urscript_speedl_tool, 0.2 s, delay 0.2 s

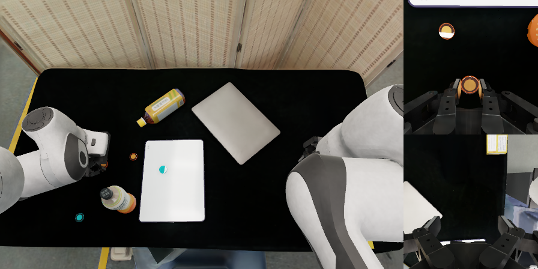R 232 556 135, -1 100 -1, -4 -1 -100, 85. L -358 783 252, 3 100 1, 1 1 -100, 26. Camera 852, -2 91 41, 100 2 0

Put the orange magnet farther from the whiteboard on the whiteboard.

speedl(in_tool([0.000, 0.000, 0.000, 0.00, 0.00, 0.00]), a=5) # right
rq_move(0) # right
speedl(in_tool([0.134, -0.056, 0.003, -0.02, 0.00, -0.01]), a=5) # left
rq_move(255) # left
